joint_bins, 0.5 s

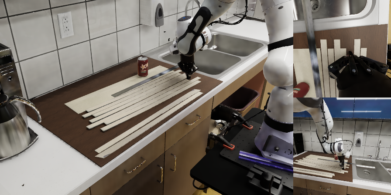R joints -17 31 -6 -117 -17 151 -94, 553 -264 207, -1 -22 -98, -100 9 -1, 0. Camera -171 959 881, 56 -67 -50, -77 -64 0

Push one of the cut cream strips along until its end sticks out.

128 128 128 128 128 128 128 0
